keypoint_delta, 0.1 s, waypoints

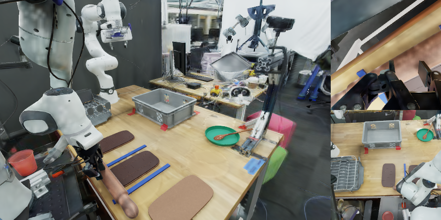R -272 476 462, 13 99 4, -13 -2 99, 41. Camera 546, -2 43 90, 100 5 0

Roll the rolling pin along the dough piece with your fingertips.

R506511500498501495499501504
